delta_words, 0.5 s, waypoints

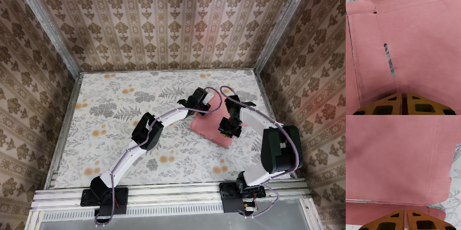R 275 879 420, -5 100 2, 88 6 -47, 0. L 202 920 626, 55 66 51, 69 -2 -72, 0. Camera 935, 1 86 52, 100 -1 0

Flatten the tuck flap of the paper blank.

R left 19 up 9 near 10 tipaway 1 cw 1 tipleft 1 L left 20 down 9 away 12 tipnear 1 ccw 3 tipleft 3
